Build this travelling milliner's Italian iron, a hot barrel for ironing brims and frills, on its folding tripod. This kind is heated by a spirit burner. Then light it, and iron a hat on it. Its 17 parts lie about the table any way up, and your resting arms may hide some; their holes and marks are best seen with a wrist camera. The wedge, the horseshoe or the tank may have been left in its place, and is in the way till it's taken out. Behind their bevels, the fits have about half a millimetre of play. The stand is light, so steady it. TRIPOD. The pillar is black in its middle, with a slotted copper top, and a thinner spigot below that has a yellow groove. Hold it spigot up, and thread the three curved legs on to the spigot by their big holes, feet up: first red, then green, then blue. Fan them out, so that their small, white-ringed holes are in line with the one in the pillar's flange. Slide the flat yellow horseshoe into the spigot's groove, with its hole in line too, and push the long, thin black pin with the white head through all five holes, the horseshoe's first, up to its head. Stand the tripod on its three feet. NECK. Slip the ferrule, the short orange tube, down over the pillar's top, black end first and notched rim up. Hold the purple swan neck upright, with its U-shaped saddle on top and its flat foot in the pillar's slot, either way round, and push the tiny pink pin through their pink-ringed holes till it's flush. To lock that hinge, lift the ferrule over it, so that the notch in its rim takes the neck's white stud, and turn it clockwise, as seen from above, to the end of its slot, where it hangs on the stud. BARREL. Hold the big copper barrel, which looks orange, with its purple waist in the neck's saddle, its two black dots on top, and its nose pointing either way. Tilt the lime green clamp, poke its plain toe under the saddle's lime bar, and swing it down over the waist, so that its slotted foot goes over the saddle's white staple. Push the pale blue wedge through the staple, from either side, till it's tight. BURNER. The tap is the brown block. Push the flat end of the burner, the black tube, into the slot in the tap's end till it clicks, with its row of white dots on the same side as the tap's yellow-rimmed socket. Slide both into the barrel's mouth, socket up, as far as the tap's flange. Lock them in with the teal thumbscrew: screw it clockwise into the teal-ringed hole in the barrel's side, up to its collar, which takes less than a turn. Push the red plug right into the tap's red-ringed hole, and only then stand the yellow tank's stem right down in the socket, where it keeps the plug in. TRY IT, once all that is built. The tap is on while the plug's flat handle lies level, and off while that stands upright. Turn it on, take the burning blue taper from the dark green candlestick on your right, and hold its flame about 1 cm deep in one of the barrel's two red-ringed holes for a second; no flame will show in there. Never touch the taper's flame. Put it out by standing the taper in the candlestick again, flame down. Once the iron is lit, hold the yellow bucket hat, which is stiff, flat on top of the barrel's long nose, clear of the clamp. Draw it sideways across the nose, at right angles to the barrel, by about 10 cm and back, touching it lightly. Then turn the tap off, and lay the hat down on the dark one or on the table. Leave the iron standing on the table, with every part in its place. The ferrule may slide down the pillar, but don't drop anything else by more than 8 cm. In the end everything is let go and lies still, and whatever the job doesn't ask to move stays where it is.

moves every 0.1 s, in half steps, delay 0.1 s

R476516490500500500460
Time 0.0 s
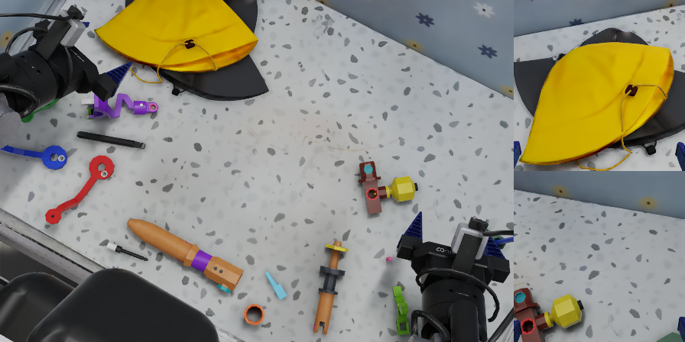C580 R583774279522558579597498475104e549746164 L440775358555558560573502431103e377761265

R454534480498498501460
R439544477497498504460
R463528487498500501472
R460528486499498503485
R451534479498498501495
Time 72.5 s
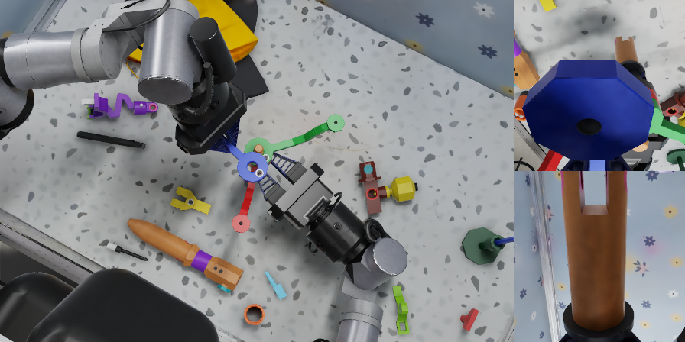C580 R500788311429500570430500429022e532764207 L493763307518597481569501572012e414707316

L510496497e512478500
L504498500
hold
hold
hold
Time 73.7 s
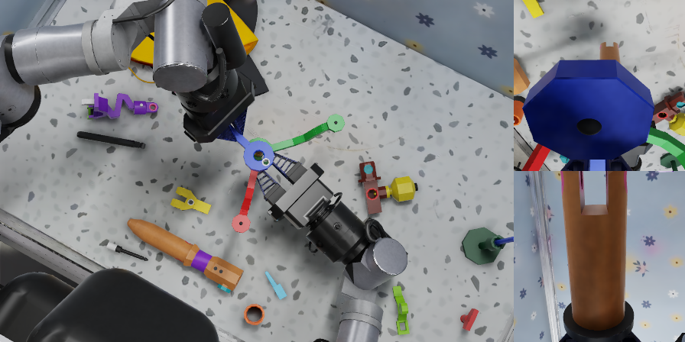C580 R500788311429500570430500429022e532764207 L495763312518597483570500572012e417705316

L501508513
L500508512
L500508512
L501508511e504490500
L500508509e504490500
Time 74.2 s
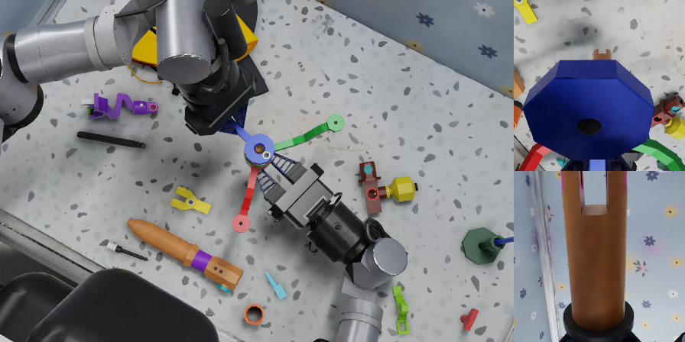C580 R500788311429500570430500429022e532764207 L495765315518597483570500571012e418706316

L498502508
L497500504
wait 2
L500506500
L500510500
L500512500
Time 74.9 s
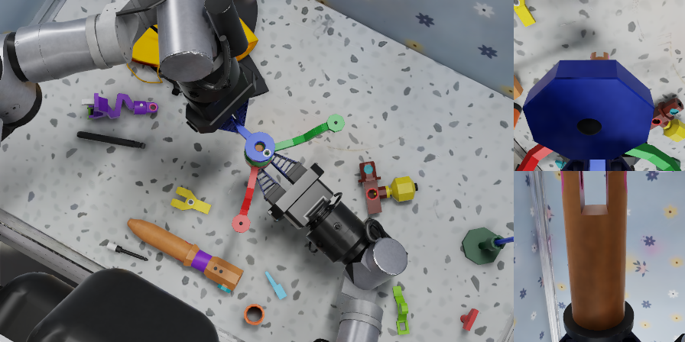C580 R500788311429500570430500429022e532764207 L495766316518597483570500572012e418705316

L498514501
L500516500
L499514498
L500514500
L500516500
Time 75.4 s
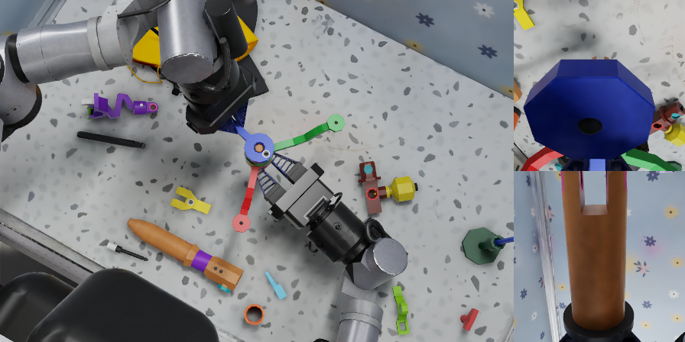C580 R500788311429500571429500429022e532764207 L495769317518597483570500572012e418706316

L500514500
L500512500
L500514500
L500514500
L500514500
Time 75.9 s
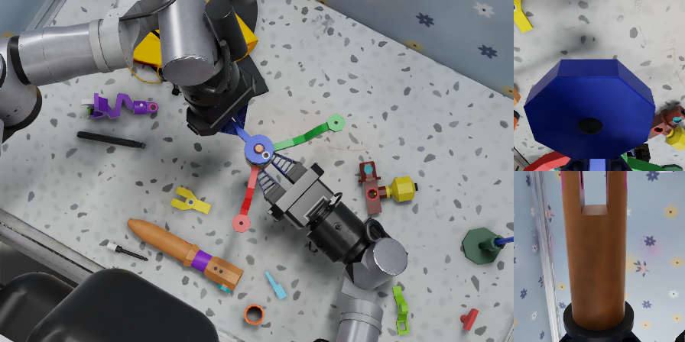C580 R500788311429500570430500429022e532764207 L495771317518597483570500572012e418707316

L500514500
L500514500
L500508500
L500504500
hold
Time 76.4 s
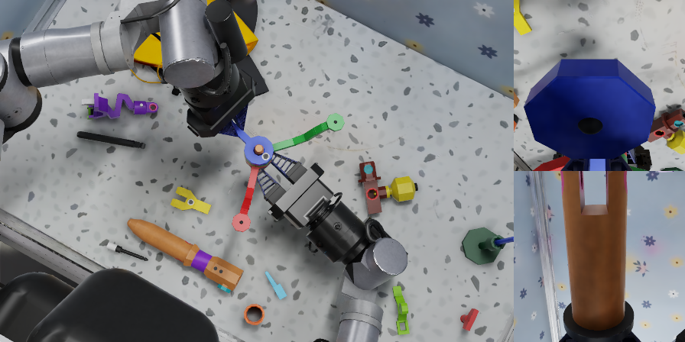C580 R500788311429500570430500429022e532764207 L495773317518597483570500572012e418708316

hold
hold
L502502499501500502516
L502502499501500502516
L500500500500500500512
hold
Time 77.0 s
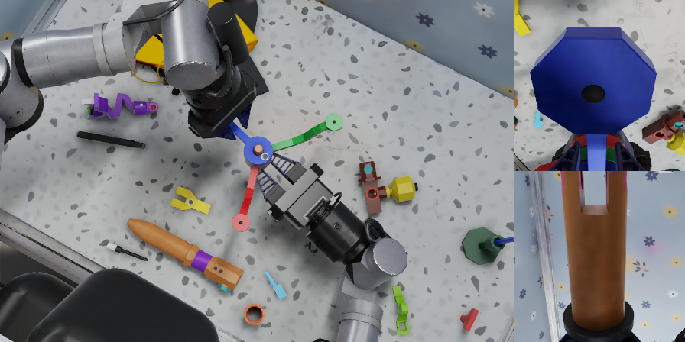C580 R500788311429500570430500429022e532764207 L495774317517597483570500572025e418708316

hold
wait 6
L490456503
L480412509500498500500
L469440494503488496520
L456494467501482497520
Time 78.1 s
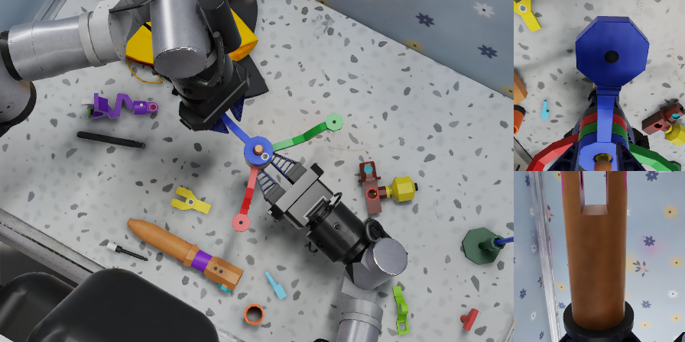C580 R500788311429500570430500429022e532764207 L491763317519597484566499575035e413704316

L448520453499484498510
L459530459501486497500
L461544464502486499500
L461552463500486500500
L473532476500492500500
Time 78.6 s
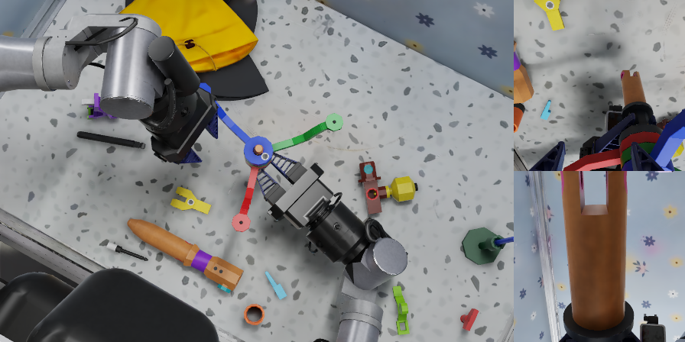C580 R500788311429500570430500429022e532764207 L481771308522597487555498584045e399705316

L477536479497494499500e473522492
L475550480499490498500e465530490
L467562470500488500500
L480534481500492500500
L479538480497494499500
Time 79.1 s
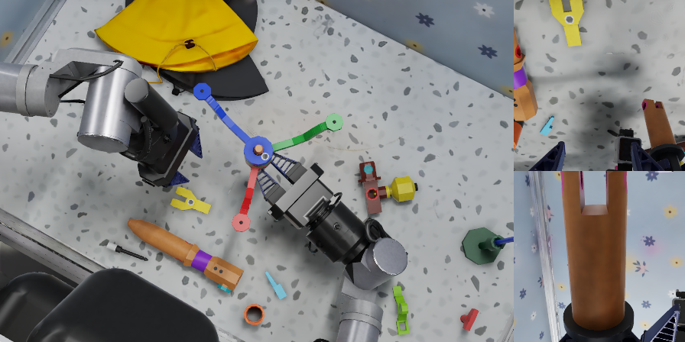C580 R500788311429500570430500429022e532764207 L475782302524596489547498588045e390711313

L479552482501490497500
L468568472498490501500
L482540480
L488542486498496501500
L493558488502494499500
